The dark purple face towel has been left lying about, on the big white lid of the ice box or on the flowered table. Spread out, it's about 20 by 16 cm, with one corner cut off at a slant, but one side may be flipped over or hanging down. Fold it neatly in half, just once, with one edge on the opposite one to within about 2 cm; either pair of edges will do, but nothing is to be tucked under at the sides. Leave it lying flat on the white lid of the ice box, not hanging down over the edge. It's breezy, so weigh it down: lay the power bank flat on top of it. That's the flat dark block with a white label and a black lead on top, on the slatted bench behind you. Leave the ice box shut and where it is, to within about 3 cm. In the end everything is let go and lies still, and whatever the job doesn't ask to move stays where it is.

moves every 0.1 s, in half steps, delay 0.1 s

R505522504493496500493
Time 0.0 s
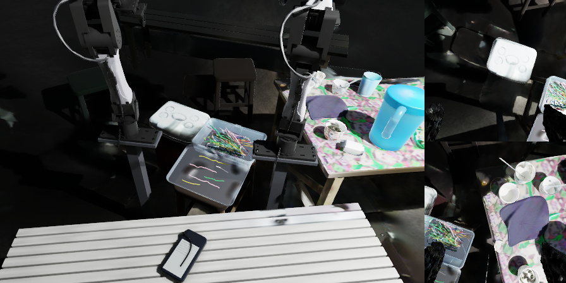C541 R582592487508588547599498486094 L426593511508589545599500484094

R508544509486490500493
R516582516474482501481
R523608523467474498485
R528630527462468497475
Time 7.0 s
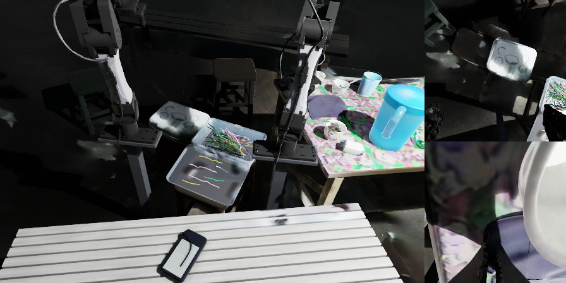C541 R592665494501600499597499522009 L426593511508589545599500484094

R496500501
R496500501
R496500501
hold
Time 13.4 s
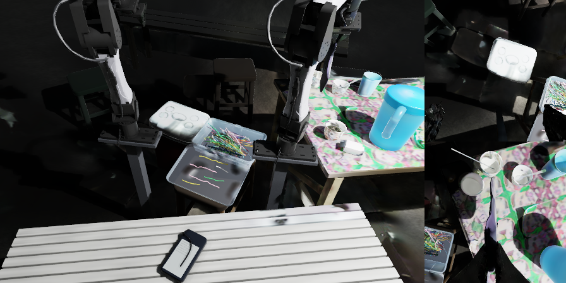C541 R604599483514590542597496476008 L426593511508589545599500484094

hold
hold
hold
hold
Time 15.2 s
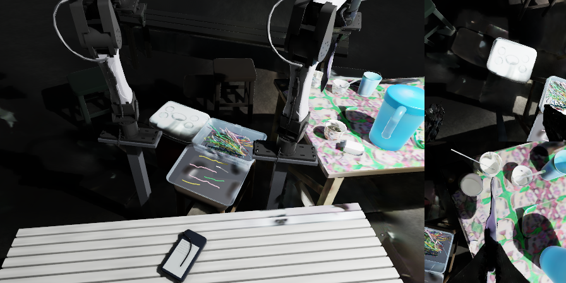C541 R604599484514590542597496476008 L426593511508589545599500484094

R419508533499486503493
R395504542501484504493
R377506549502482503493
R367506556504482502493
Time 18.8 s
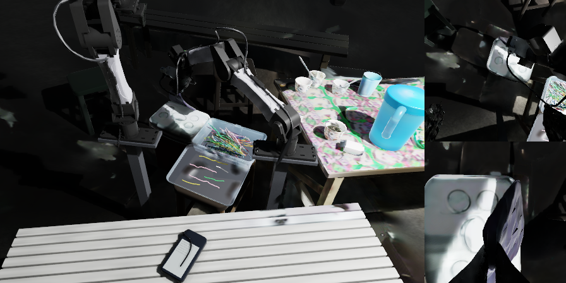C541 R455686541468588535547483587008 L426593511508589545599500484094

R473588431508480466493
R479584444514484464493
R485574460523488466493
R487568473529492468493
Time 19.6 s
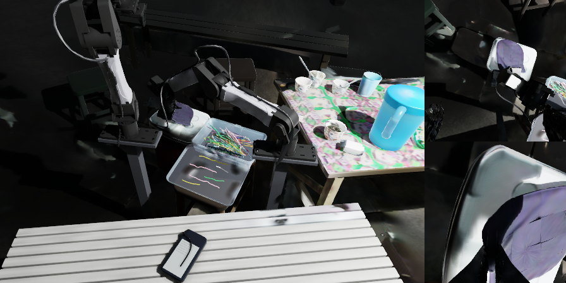C541 R445709522484590541523463590008 L426593511508589545599500484094

R499532506531498482493
R500526507529498483493
R501514509523500487493
R504512509515502490493
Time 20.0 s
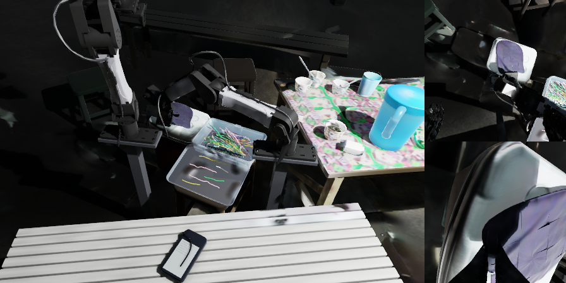C541 R444713521490585551517451586008 L426593511508589545599500484094

R504510509510502493493
R506510508508502494493
R508512504506502494493
R508510504506502494493
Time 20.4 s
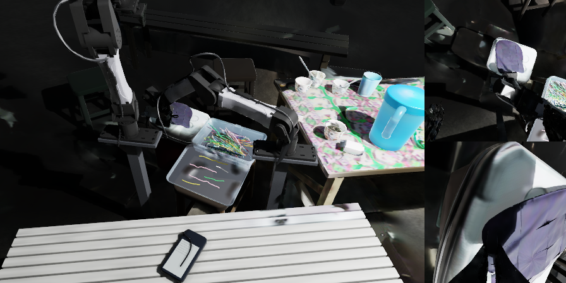C541 R443713521490584553516448584008 L426593511508589545599500484094

R506510506506502494493
R507508503
R508508502
R508508497
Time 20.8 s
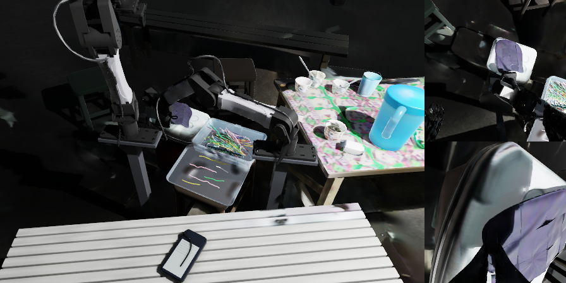C541 R443714522492582556515445582008 L426593511508589545599500484094

R507508496
R504506495
R504506495
R505506497
R505506497
R504506495
R504506495
R504506495
R505504497
R504504495
R504504495
R504504495
R503504498
R503504498
R502502496
R501504497
R502504499
R502502499
R501502497
R501502497
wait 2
R495504486
R489502476
R488504472
R485504467
R486504468
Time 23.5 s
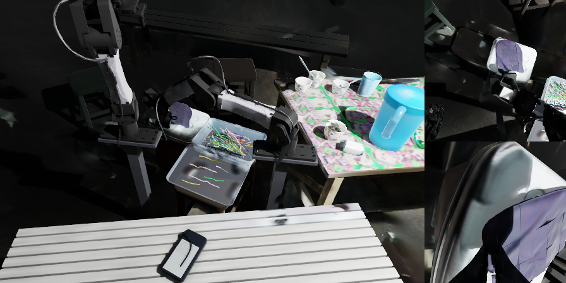C541 R443714521493582557515444582008 L426593511508589545599500484094

R487504473
R488504479
R489504483
R489502483
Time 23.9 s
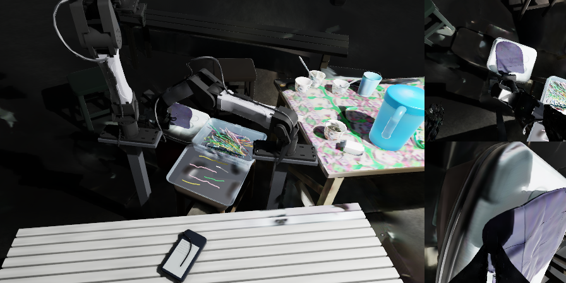C541 R443714520494582557515444582008 L426593511508589545599500484094

R489502483
R490502485
R491502487
R492502488
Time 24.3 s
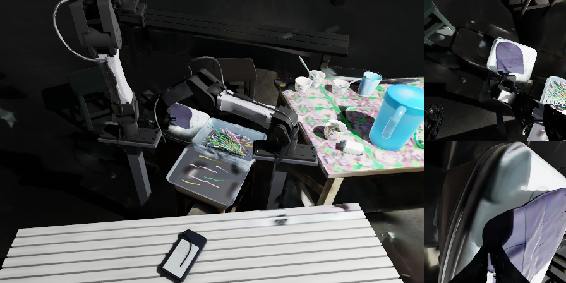C541 R442714519495582557515444581008 L426593511508589545599500484094

R494502492
R497502495
R496502498
hold
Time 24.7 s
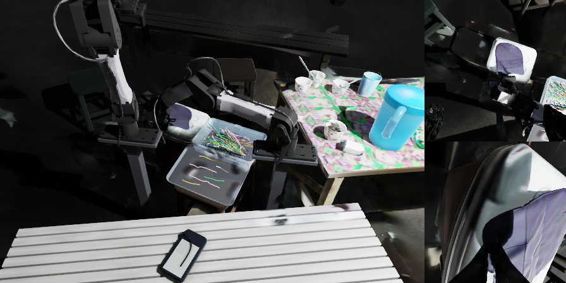C541 R442714518494582557515444581008 L426593511508589545599500484094

R497500499499500503519
R497500499499500503519
R498500501498498501515
R502490513
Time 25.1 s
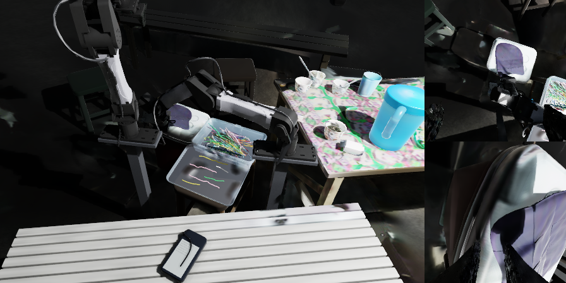C541 R441716516494583555515446583026 L426593511508589545599500484094

R504490517
R504490517
R506468501
R509448484
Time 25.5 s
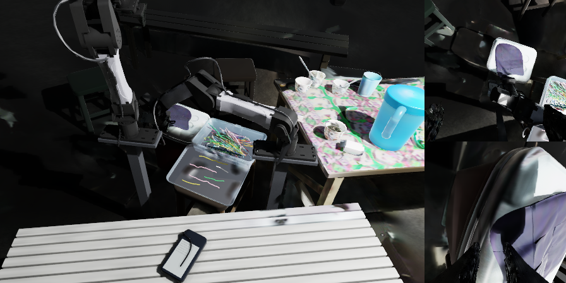C541 R441716515493583555515447583026 L426593511508589545599500484094

R524412467501506504500
R534380458499510510500
R547344473492526534511
R543306500490542560511
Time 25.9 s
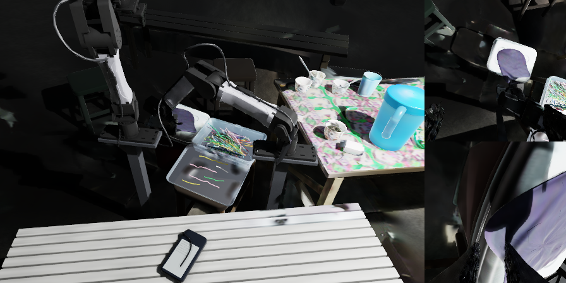C541 R454715504501589546512454588029 L426593511508589545599500484094

R546288522488554578514
R555292538485562585509
R572310536486564579512
R581326523484562573508
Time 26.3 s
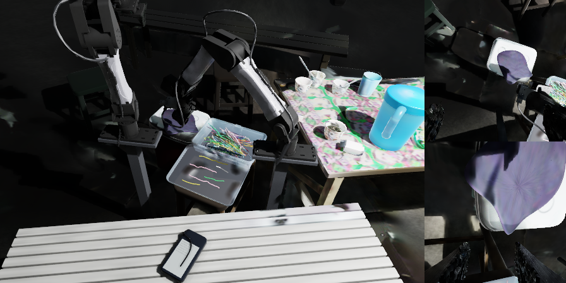C541 R471692500489593535544473586047 L426593511508589545599500484094

R587336511490558560512 L503524508496498501494
R593338510496556551509 L503548515491498501494
R604342512506554537511 L506590527484494501487
R622352505507554524507 L508614540479492502490
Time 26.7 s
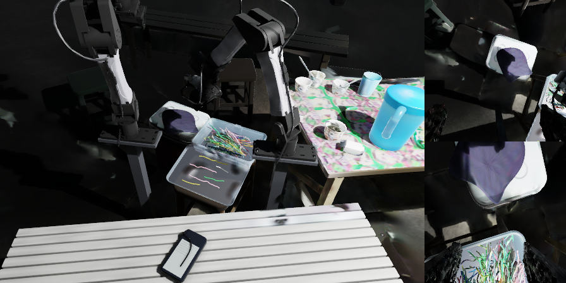C541 R490672499476592531573495568063 L426597511508591542599499485086

R636362498509552513509 L511640555476490504482
R647370493507552507506 L509654567475488505487
R656376489506552501510 L509664571476486507481
R660380486506552498507 L509666571477484506487
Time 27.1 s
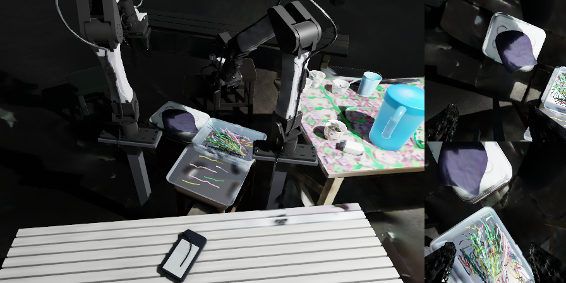C541 R510653498478590538588502547075 L428621516505597524599497488064

R661386481505550497509 L509664571478484507480
R662388475504548495506 L510664568478486507487
R650392479504544495508 L510666565478486507485
R633388483507540496505 L510668558477486506491
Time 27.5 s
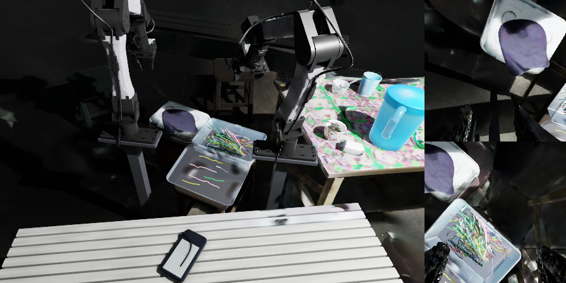C541 R535639496488590541598503521086 L430649526502600507600499494040

R609396487508530494505 L508652548484490506490
R594406485510524493500 L507634546493492504495
R572422485510516493500 L506604542504496502500
R557430488510510493500 L506590537507496503500
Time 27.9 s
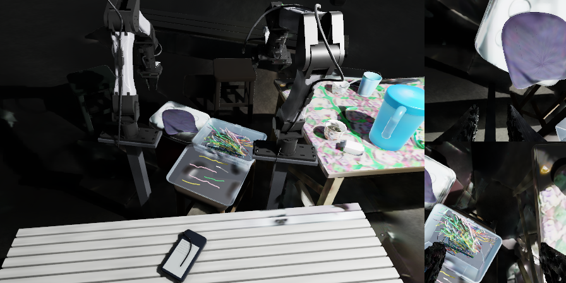C541 R552629494497591541600503501092 L431675530500600495600500498029

R534440494513504494500 L505570528507498503500
R521444498516500494500 L504560517
R511450502516498494500 L502540506
R511450505518498495500 L502526499
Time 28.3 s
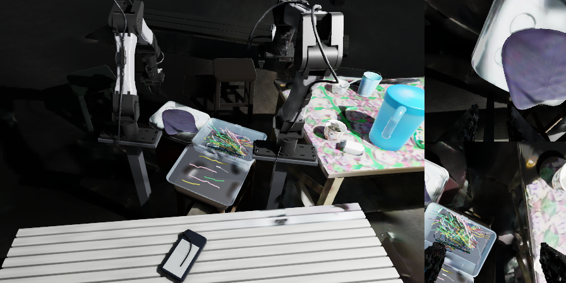C541 R557627492499592539600502498092 L431685535500600499600500499029

R512448507518500495500 L502518492
R510448508518500495500 L501516487494500502500
R510454508517500496500 L500516486492500503500
R509474506509500496500 L500516483492500503500
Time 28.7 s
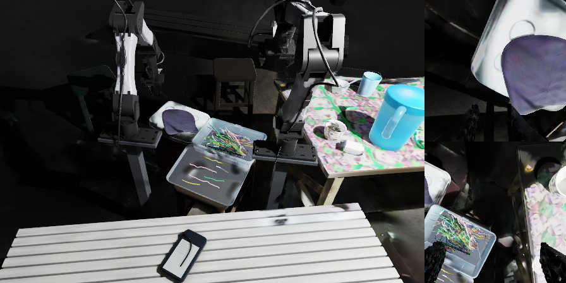C541 R557624492499591542600502498092 L431685537500600501600500499029

R507494503 L500514486492500503500
R504502502 L499508488
L499504491
L499502491
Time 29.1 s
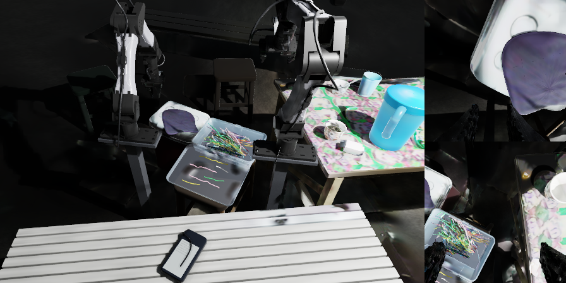C541 R557620493499589546600502499092 L432687536499600499600501499029

L500500493
L500500493
L500500493
L500500493
L499500496
hold
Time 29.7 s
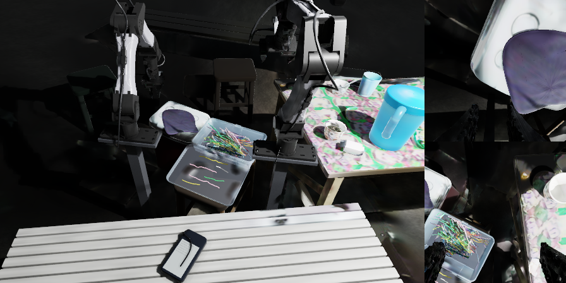C541 R558620493500589546600501499092 L432687535499600498600501499029

hold
hold
hold
hold
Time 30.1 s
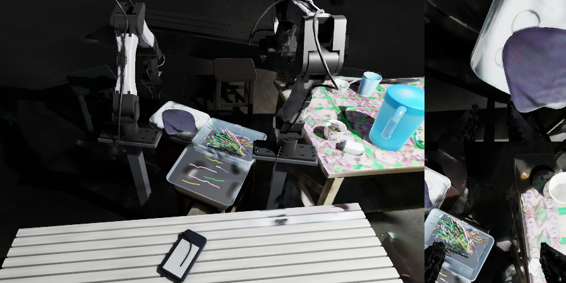C541 R558621493500589546600501499092 L431687535499600497600501499029

hold
L507518493502490499500
L515534483502482499500
L528564467503466501500
L538586463504456499500
L535592477507456500500
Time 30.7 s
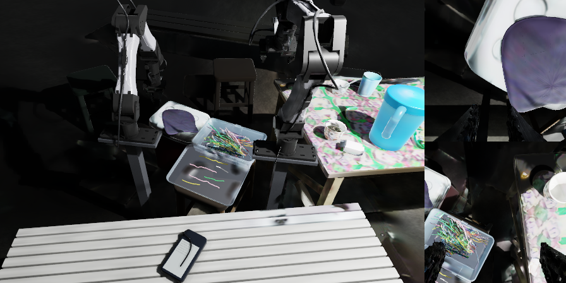C541 R558621493500589546600501499092 L434693529498600493600502508029

L525588495512460499500
L514572517516472499500
L507560524516482499500
L505544528516490499500
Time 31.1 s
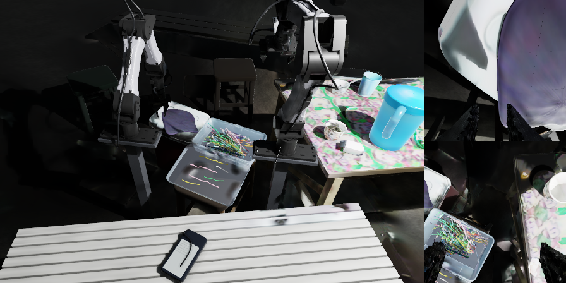C541 R558621493500589546600501499092 L438707523498600491597504524029

L502534525513494498500
L502518525513496498500
L503508522512498499500
L503500522512498499500
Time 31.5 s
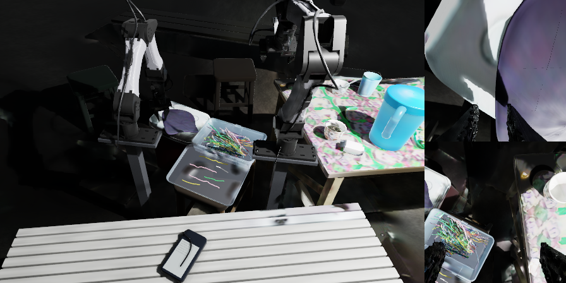C541 R558621493500589546600501499092 L438712524499600493596503527029

L501500519509498499500
L501500516509500499500
L501500516509500499500
L502500513507500500500
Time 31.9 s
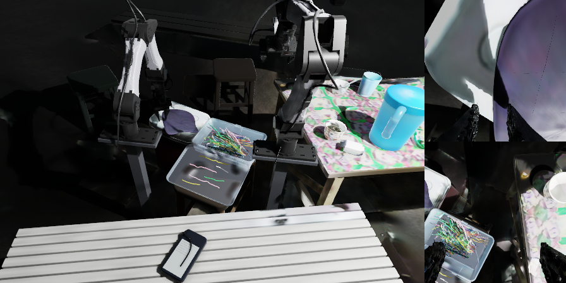C541 R558621493500589546600501499092 L438713525499600495596502527029

L500500507
hold
hold
hold
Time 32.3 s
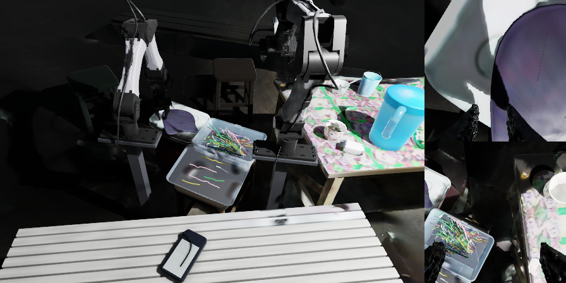C541 R558621493500589546600501499092 L438713526499600498596502527029

hold
hold
L500498500500500500471
L500498500500500500471
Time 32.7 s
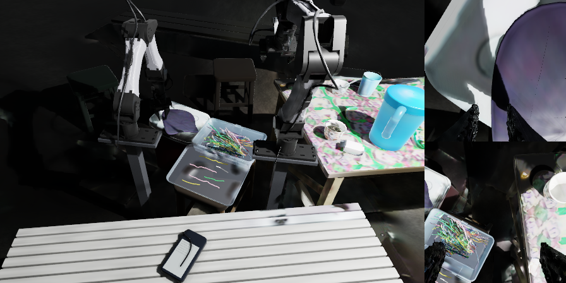C541 R558621493500589546600501499092 L438713526499600498596502527019

L500498500500500500489
L500498500500500500492
L500498500500500500492
L500498500500500500492
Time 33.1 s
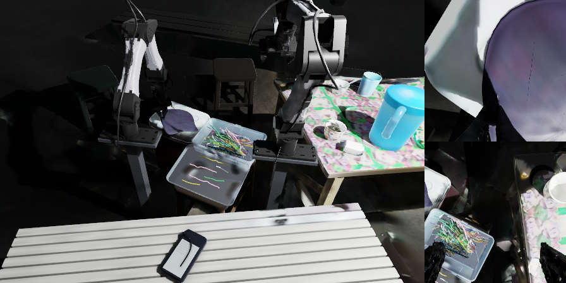C541 R558621493500589546600501499092 L438713526499600498596502527008

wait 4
L496492512500508500492
L491486523500516500492
L485482534500524500492
L481480547500530500492
L476486547499534498492
L472494541496536501492
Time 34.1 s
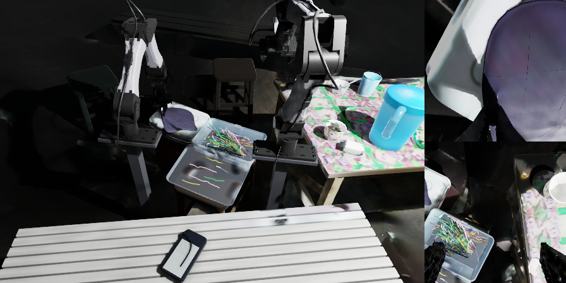C541 R558621493500589546600501499092 L438710532499600500598501517008

L471504529493536500492
L475512520489538502492
L477514513488534501492
L478512510491528501492
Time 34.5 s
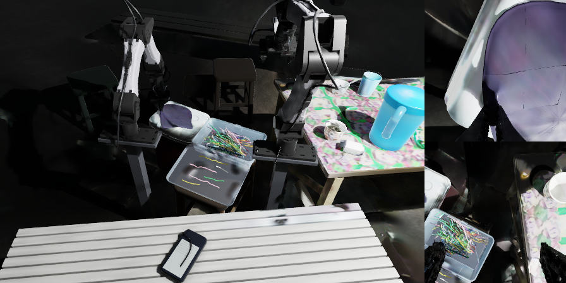C541 R558621493500589546600501499092 L435709539499600502600501502008

L482510502491520501492
L485510496493512500492
L488510493493508500492
L488510493493506500492
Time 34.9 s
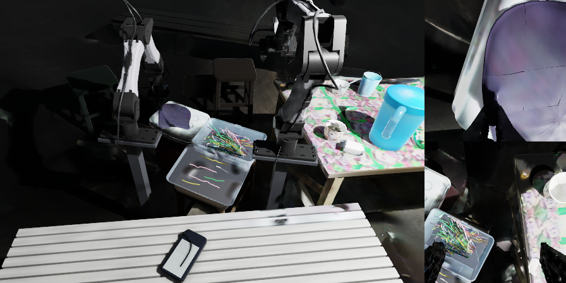C541 R558621493500589546600501499092 L434709541499600501600501494008

L488510493493504500492
L488510493493504500492
L491508494494502499492
L494506494
